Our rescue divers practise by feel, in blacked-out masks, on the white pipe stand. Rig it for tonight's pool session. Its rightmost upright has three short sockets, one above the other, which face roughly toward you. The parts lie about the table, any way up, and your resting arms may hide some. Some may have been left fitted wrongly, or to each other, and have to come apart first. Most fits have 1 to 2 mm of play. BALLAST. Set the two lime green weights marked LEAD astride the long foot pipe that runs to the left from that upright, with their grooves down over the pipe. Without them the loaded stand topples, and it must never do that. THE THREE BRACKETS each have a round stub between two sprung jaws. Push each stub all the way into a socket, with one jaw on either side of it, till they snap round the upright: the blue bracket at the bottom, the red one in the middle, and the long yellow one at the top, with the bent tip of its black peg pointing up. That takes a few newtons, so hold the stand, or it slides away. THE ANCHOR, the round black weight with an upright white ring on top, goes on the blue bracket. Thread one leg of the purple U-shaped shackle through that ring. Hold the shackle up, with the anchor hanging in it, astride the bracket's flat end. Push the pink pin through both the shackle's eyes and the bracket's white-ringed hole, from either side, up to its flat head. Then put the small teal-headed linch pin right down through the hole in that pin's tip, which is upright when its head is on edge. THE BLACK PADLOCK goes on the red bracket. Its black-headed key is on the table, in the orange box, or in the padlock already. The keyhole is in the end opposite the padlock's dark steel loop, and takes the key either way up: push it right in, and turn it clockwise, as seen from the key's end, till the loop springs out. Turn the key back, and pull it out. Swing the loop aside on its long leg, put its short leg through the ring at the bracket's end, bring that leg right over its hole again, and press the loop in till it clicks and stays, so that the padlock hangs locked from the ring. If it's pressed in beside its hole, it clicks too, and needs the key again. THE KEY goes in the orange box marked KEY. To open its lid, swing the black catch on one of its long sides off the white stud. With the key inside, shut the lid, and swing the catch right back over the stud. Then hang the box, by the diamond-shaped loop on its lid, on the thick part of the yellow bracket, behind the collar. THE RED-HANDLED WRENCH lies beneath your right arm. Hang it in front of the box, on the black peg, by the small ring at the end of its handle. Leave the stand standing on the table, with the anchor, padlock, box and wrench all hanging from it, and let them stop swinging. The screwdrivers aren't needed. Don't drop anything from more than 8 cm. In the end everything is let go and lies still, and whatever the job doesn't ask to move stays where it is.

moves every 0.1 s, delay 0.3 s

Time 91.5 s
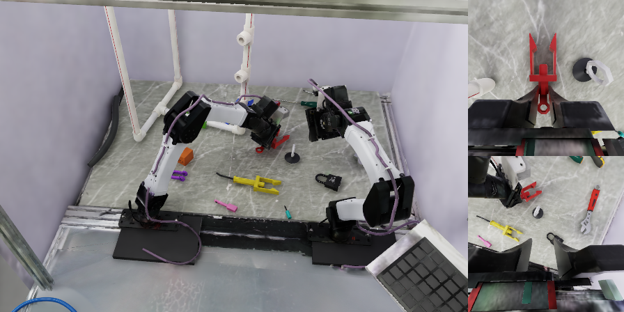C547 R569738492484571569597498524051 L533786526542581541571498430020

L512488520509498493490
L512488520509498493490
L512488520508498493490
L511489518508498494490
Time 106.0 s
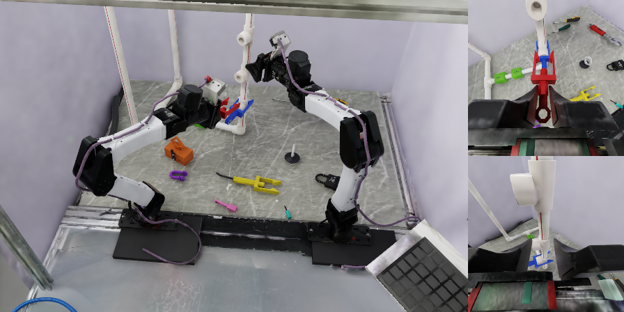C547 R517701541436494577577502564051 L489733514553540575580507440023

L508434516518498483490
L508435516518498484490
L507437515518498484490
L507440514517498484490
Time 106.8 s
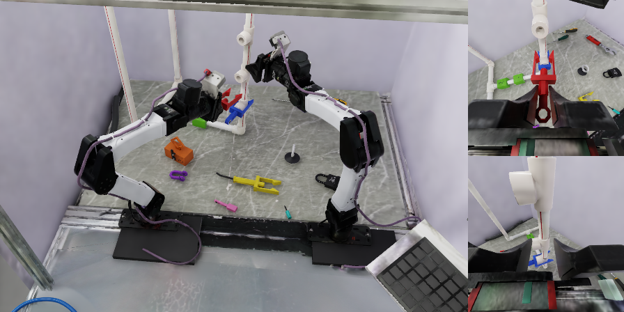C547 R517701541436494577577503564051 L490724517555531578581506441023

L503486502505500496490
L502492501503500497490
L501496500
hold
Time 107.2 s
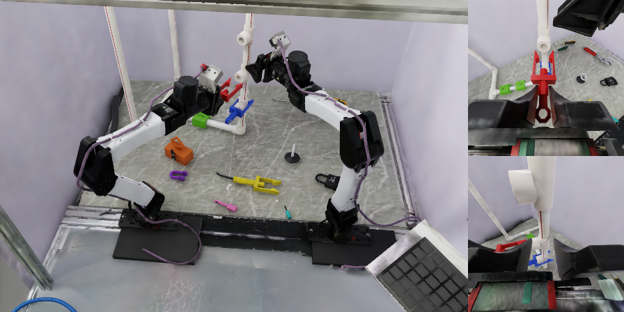C547 R517702541436494577577503564051 L491718519556522580581505442023

L501504499
L501505499
L501505499
L501505499
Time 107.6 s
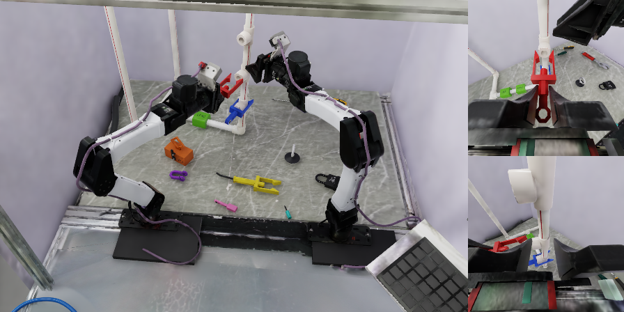C547 R517702541436494577577503564051 L491716519556519581581505442023

L500505499
L500505500
L500505500
L500505499
R495499507 L500505499
R490499513 L500504499
R487499518 L500504500
R488496516 L500504500
R489491513501500501500 L500504500
R490486510 L500504500
R489484510 L500504500
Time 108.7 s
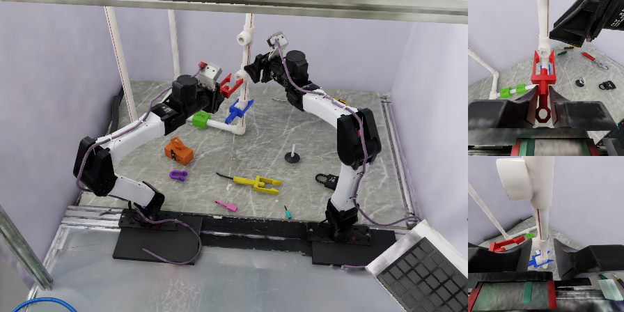C547 R515705545436497577577503564051 L491716519556519581581505442023

R489487510 L500504500
R490492510 L500504500
R490492511 L500503500
R491491511 L500503500
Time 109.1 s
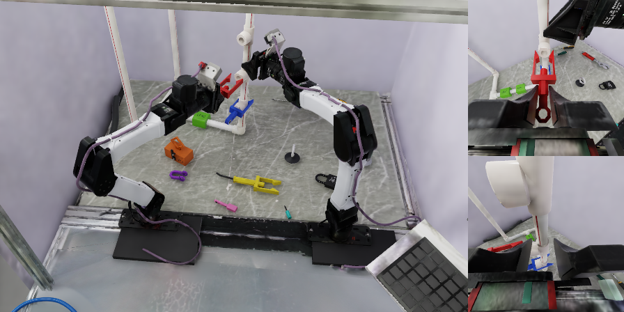C547 R513703547436496576576503565051 L491716519556519580581505442023

R493491508 L500503500
R494491505 L500502500
R495491504 L500502500
R495490504 L500502500
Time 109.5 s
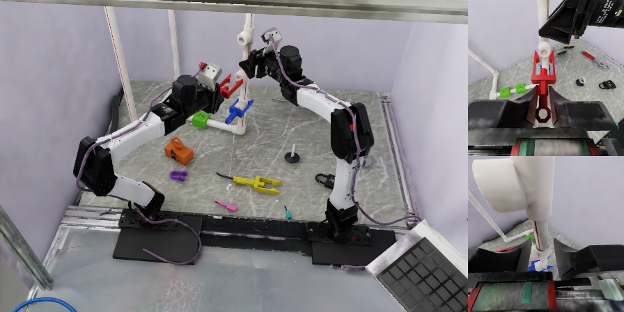C547 R511704549436497576576503565051 L491716519556520580581505442023

R496491504
R496491504
R497492503
R498495501
R499498501
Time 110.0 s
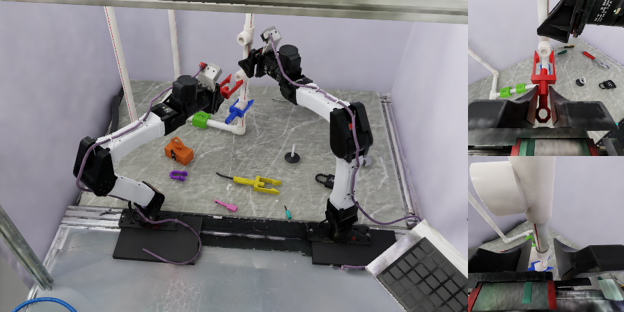C547 R511703550436496576576503564051 L491717519556520580581505442023

hold
hold
hold
R500500500500500500460
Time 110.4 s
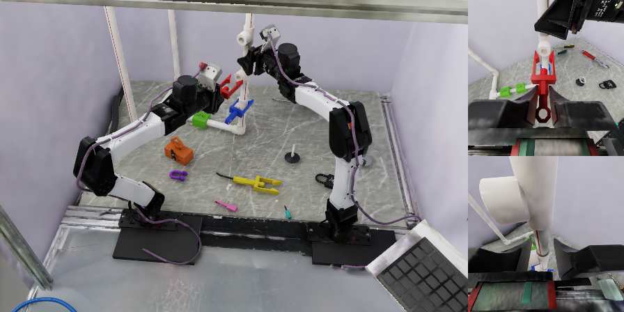C547 R510701550436495577577503564051 L491717519556520580581505442023

R500500499500500500460
R500500499500500500461
R501500500500500500477
R500500500500500500476
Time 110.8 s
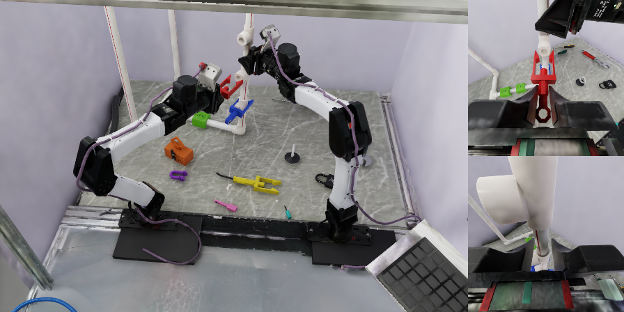C547 R510702550436495577577503564025 L491717519556520580581505442023

R500500500500500500476
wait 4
L504499506498499502490
L507498511495498503490
L511496516495498503490
L512487518497499500490
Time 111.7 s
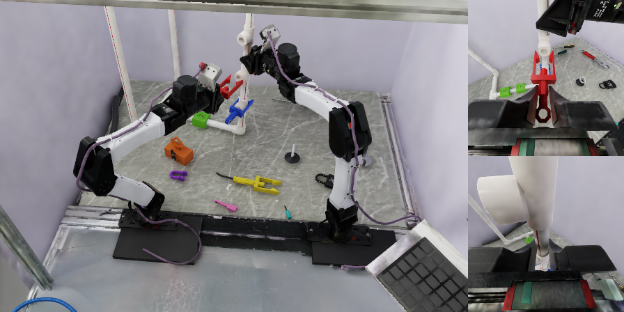C547 R510702550436495577577503564025 L491717519556520580581505442023

L511480517
L512479517502499497490
L512479519503499496490
L512477520504499495490
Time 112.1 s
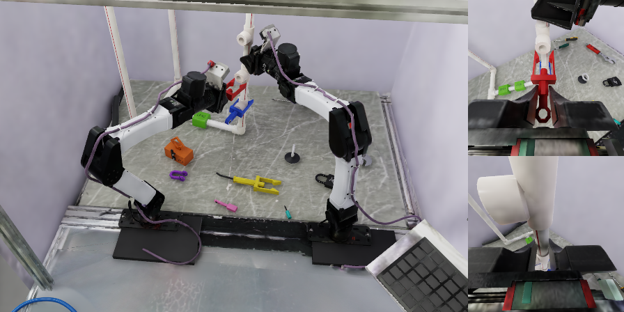C547 R510702550436495577577503564025 L495722524554530579581506442023

L509475516505500494490
L508473515505500494490
L507471514506500493490
L507470513506500493490
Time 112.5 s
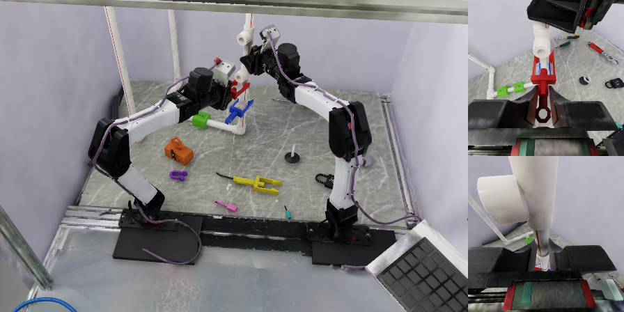C547 R510702550436495577577503564025 L498724528552534578581507442023

L506472513506500493490
L506473513506500494490
L507472514506500494490
L508472515506500494490
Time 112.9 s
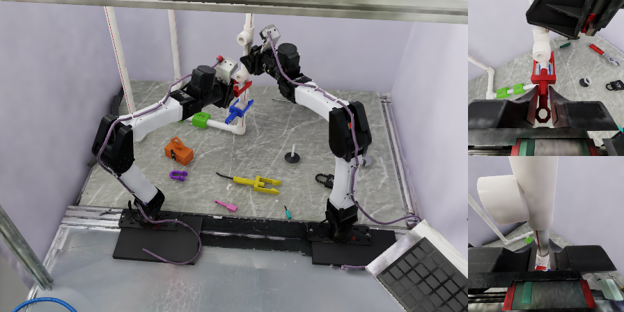C547 R510702550436495577577503564025 L499724530552533578582507443023

L507471512506500493490
L506471509506501493490
L505471508506501493490
L505471508506501493490
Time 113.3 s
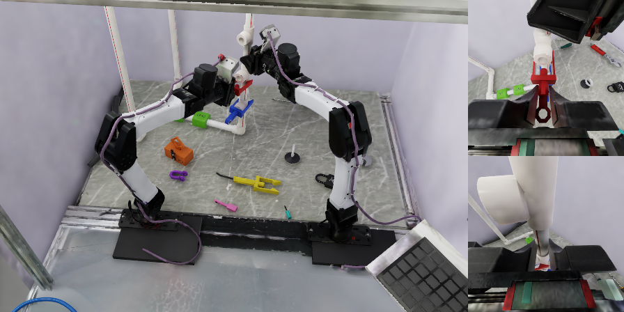C547 R510702550436495577577503564025 L500724532552534579582507443023

L505471508506501493490
L505471508506501493490
L505472507506501494490
L504476505506500494490
L504479504506500495490
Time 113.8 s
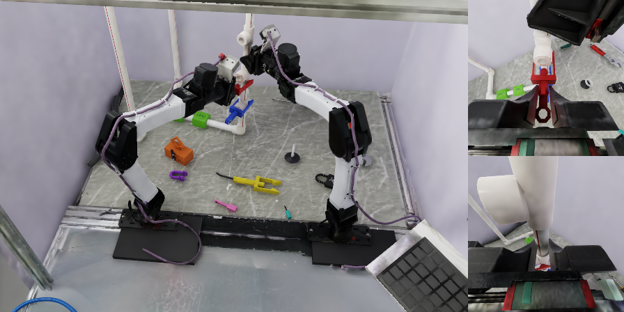C547 R510702550436495577577503564025 L501723532552533579582506443023

L503481504506500495490
L503481504506500495490
L503482504505500495490
L503482504505500495490
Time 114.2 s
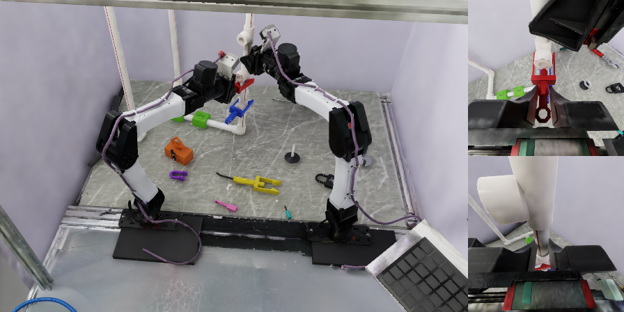C547 R510702550436495577577503564025 L501721533553533578582506442023

L503482504505500495490
L503482504505500495490
L503483504505500495490
L503483504505499495490
L503483504505499495490
L503483504505499495490
L503484504505499495490
L503484504505499495490
L503484504505499495490
L503484504505499495490
L503484504505499495490
L503484504505499495490
L503484504505499495490
L500486498505499496490
L497487492504499496490
L493489487504499496490
L489491482503499497490
L486496478
L484506475
L481515472496499503490
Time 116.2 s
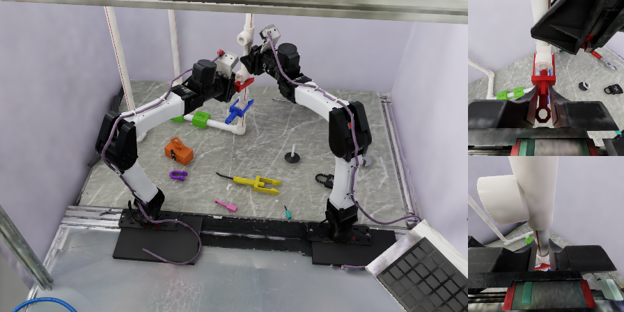C547 R510702550436495577577503564025 L500717532554528579582505443023

L479517470495499504490
L480521471494499506490
L480527472493499507490
L480531472492499508490
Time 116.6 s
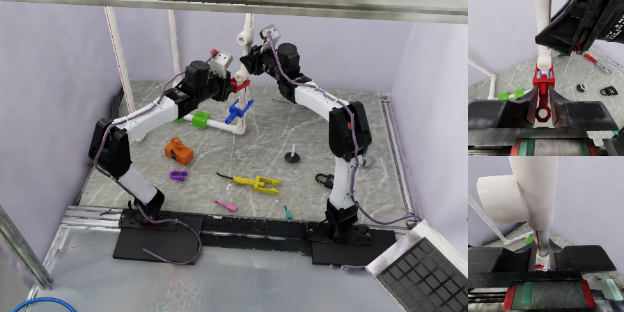C547 R510702550436495577577503564025 L497713528555523580582504442023

L480537472491499509490
L484542477490499510490
L485546478489499511490
L485546480488498511490
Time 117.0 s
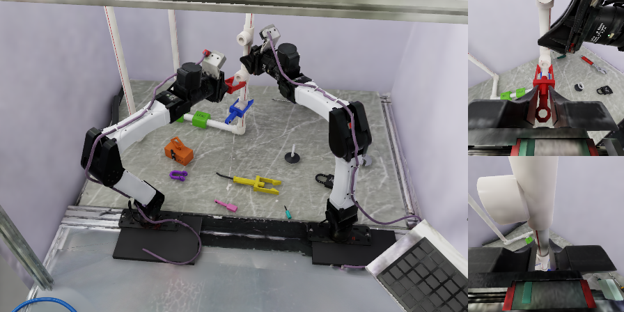C547 R510702550436495577577503564025 L494709523556519580581503442023

L484546479488498511490
L486543481489498510490
L486542482489498510490
L487543483489498510490
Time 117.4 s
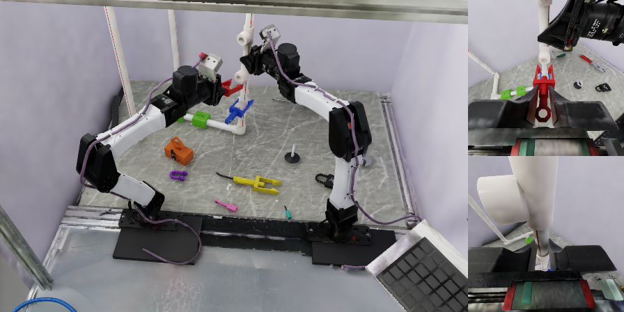C547 R510702550436495577577503564025 L492710519557520580581503442023

L486544482489498511490
L485544481489499511490
L486543482490499510490
L488543486490498510490
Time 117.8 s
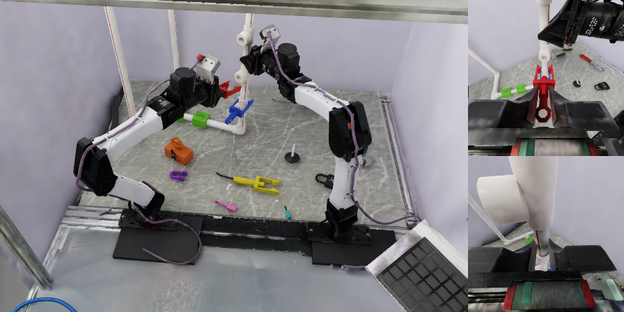C547 R510702550436495577577503564025 L490710517556520580581503442023

L490544488490498510490
L492544490489498511490
L492543490489499511490
L492543490489499511490
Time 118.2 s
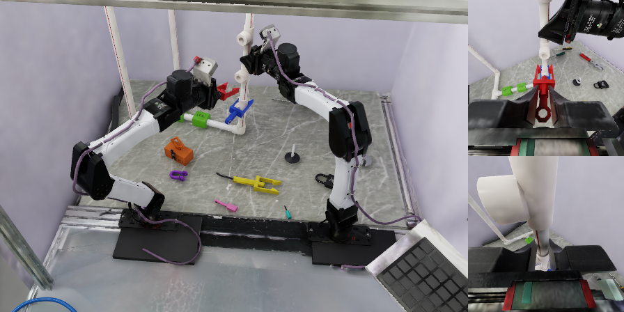C547 R510702550436495577577503564025 L489709515556520580581503442023

L492539491490499510490
L493529493492499508490
L494516495495499504490
L496506497
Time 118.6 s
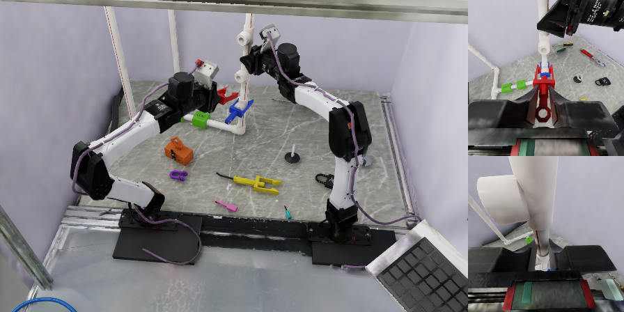C547 R510702550436495577577503564025 L488716514555527579581504442023

L498502499
hold
hold
hold
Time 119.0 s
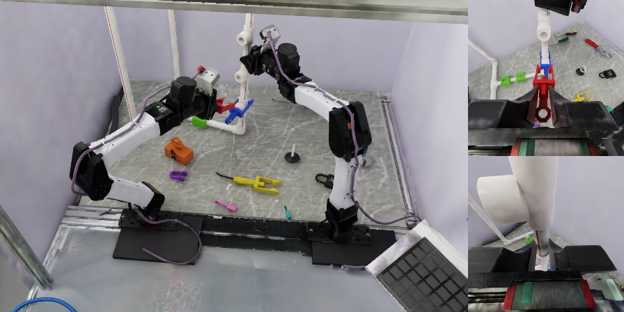C547 R510702550436495577577503564025 L486721512553533578582505443023

L502500501
L502500501
L502499501
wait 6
L501498501
L500498500
L500498500
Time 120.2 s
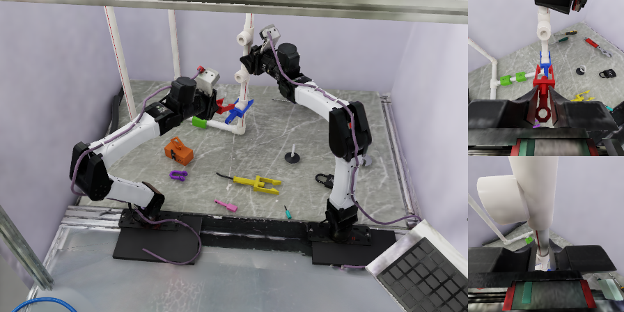C547 R510702550436495577577503564025 L487721512553533578582505443023

L500498500
hold
hold
hold
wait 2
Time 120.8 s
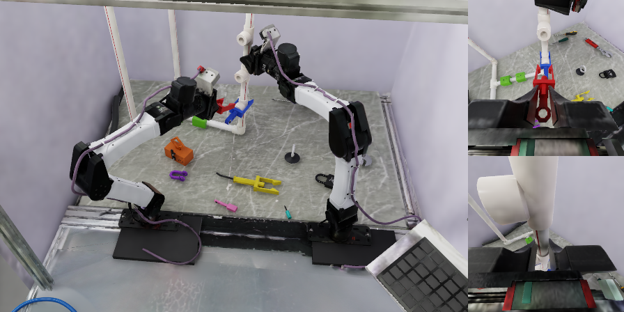C547 R510702550436495577577503564025 L487721513553533578582505443023

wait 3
L501494501504500499490
L502490503506500497490
L504486506508500495490
L504484508509500494490
L506486510508500496490
L506489510506501497490
L507492510504501499490
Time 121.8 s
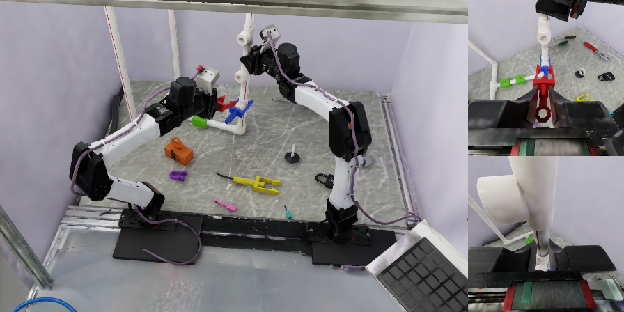C547 R510702550436495577577503564025 L488719514554527580582504443023

L505497508
L504499509
L504497509
L505495511
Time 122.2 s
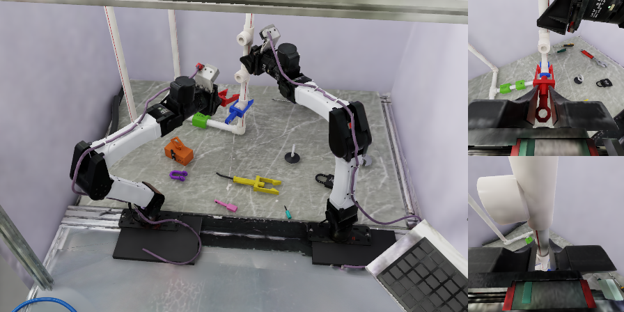C547 R510702550436495577577503564025 L490716516555522580582503443023

L505495511
L503493509
L501489506503501500490
L500487505504501500490
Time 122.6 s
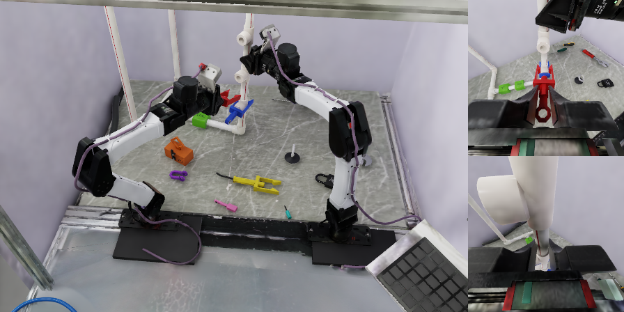C547 R510702550436495577577503564025 L491718517555524580582503443023

L500487504504501500490
L500487504504500500490
L500488504503500500490
L500491503
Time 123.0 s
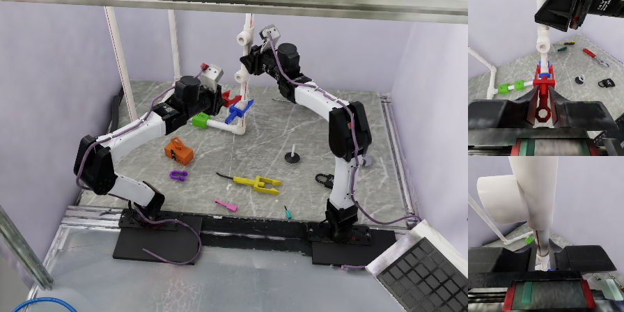C547 R510702550436495577577503564025 L492719518555524580582503443023

L500496502
hold
L500503499
L500503499
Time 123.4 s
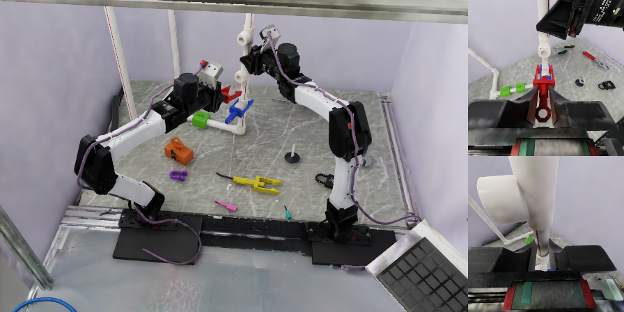C547 R510702550436495577577503564025 L491715519555521581582505443023

L500502499
L500502499
L500502499
L500502499
L500502499
L500502499
L500502499
L500500499505501497490
L500498499509501493490
L500496499514501490490
L499492499517501488490
L500485500520501487490
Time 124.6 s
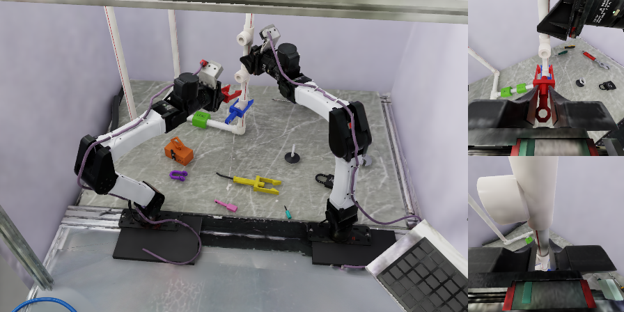C547 R510702550436495577577503564025 L492715519555519581582505443023

L500480500521501486490
L499481500517501489490
L499483499512501492490
L498485498508501495490
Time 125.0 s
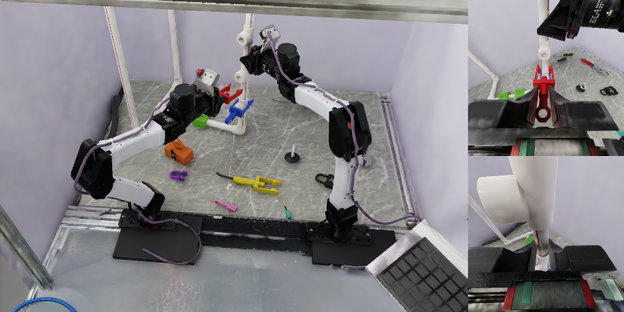C547 R510702550436495577577503564025 L492716519557503582582505443023

L497491498506500497490
L497497498503500498490
L497501499
L497503499
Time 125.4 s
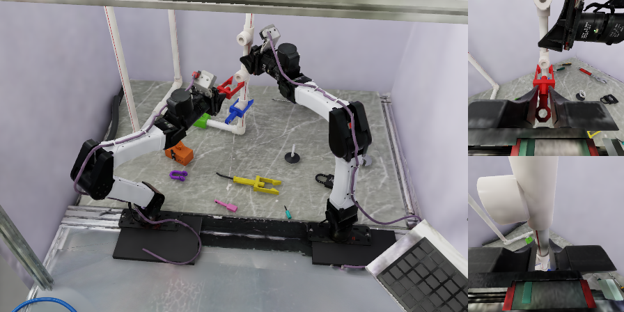C547 R510702550436495577577503564025 L492712519558492581582505442023

L498502500
hold
hold
hold
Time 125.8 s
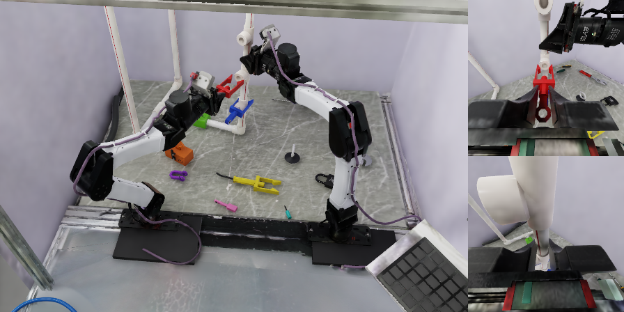C547 R510702550436495577577503564025 L492712519557490581582505443023

hold
L504500505
L507498511
L511498516
L514496519
L515489519
L514481518503500497490
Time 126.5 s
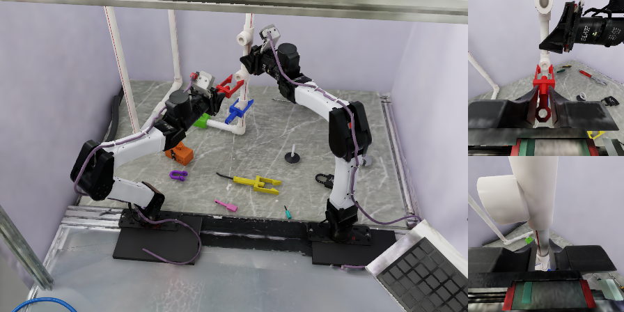C547 R510702550436495577577503564025 L492714521557492581582505443023

L514479519504500496490
L514478518504500496490
L511477514505500495490
L509477512505501496490
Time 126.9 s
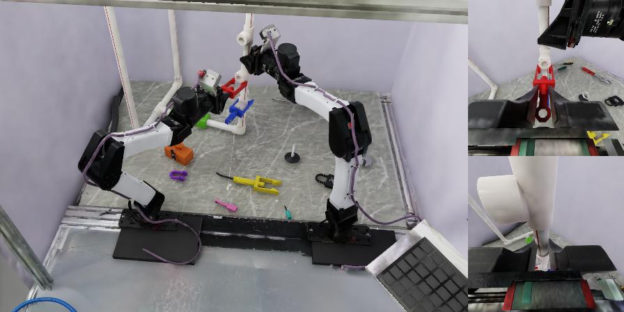C547 R510702550436495577577503564025 L496717526557495582582505443023

L508477510505501496490
L508477509504501496490
L508477509504500496490
L508478509504500496490
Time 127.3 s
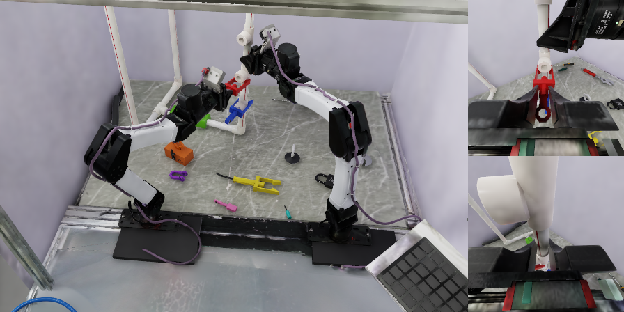C547 R510702550436495577577503564025 L498717529558495582582506443023

L509478510505500495490
L509478511505500495490
L507477509505500495490
L506477507504500496490
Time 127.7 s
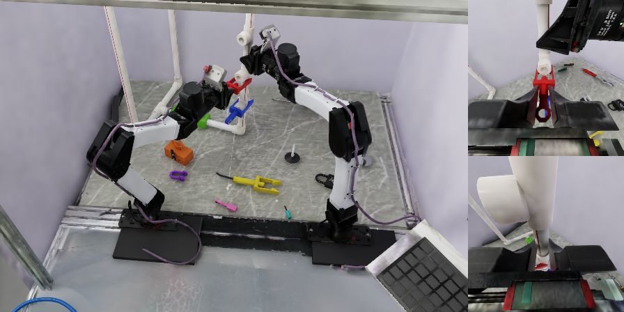C547 R510702550436495577577503564025 L500717531558495581582506442023

L505478506504500496490
L505478505504500496490
L505478505504500496490
L505478505504500496490
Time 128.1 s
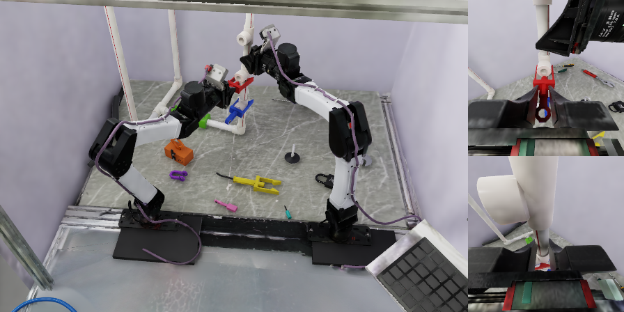C547 R510702550436495577577503564025 L500716532558495581582506442023

L504480504504500496490
L502483503503500496490
L502485503503500496490
L502485503503500497490
L502485503503500497490
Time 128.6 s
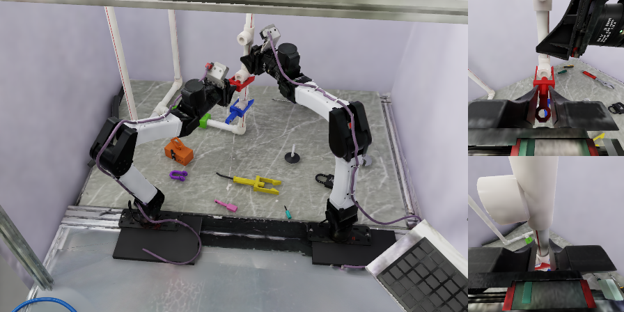C547 R510702550436495577577503564025 L501715533558494581581506442023

L502486503503500497490
L502486502503500497490
L502487502503500497490
L502487503503500497490
L502487502503500497490
L502487502503500497490
L502487502503500497490
L502487502503500497490
L502487502503500497490
L502487503503500497490
L502487503503500497490
L499488497503500497490
L495489491502500497490
L492490486502500497490
L488492481
L486496478501500499490
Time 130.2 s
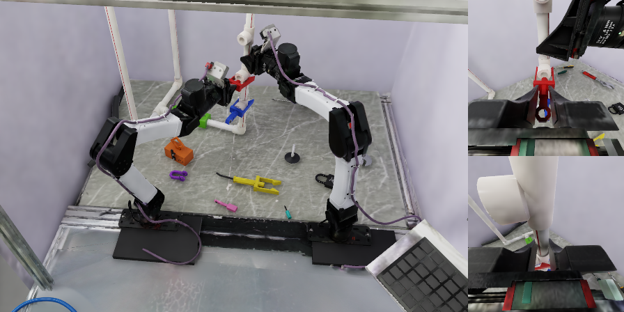C547 R510702550436495577577503564025 L501714533558493581581506442023

L485502476
L485503475
L486507476
L486511478497499502490
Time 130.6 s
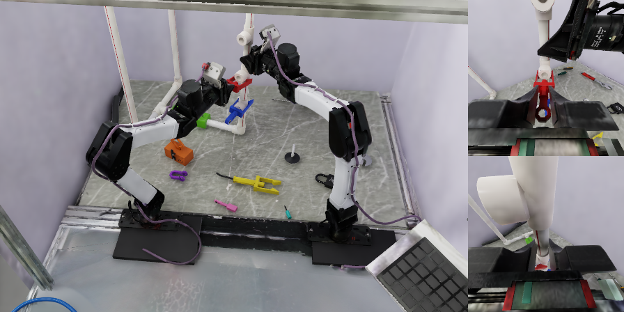C547 R510702550436495577577503564025 L498711529558490581582505442023

L486514478496499503490
L487520479495499504490
L488529480493499506490
L490535483492499507490
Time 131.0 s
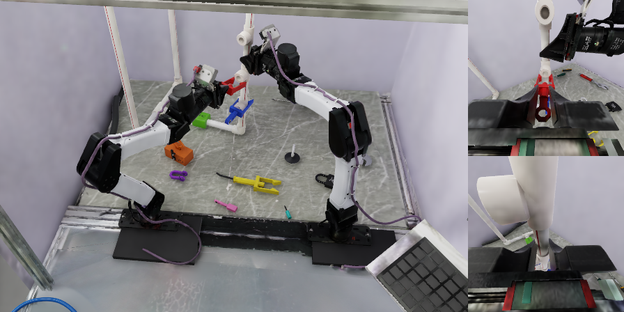C547 R510702550436495577577503564025 L494706523558485580581505442023

L491535485491499507490
L492534487492499507490
L495532491492499507490
L496531492492499507490
